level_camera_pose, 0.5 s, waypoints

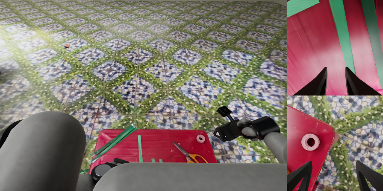R 381 630 359, -17 90 40, 91 -1 41, 65. L -102 690 165, -1 100 1, -27 0 -96, 26. Base. Camera 733, 0 72 69, 100 0 0
R595658340483590540591499541065 L475672291499600501473500404026 B500500500

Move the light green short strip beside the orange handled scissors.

R595657340483590540591499541066 L483672302500600500428500431027
